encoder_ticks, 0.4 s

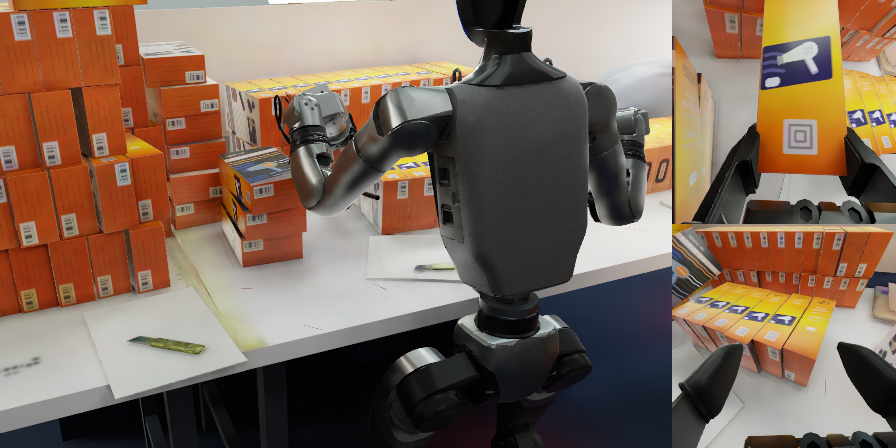R joints -3 -24 -62 -37 6 57 77, 229 -285 185, 90 33 -28, 33 -94 -6, 82. L joints -45 30 10 -10 -103 77 58, 347 97 177, 70 -39 -60, -21 -92 34, 48. Camera -752 578 538, 84 -37 -40, -40 -92 0
2016,1775,1347,1631,2116,2698,2929,82,1540,2392,2167,1934,876,2922,2707,48

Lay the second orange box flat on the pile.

2016,1775,1347,1631,2116,2698,2929,82,1550,2582,2299,2072,926,2988,2271,5
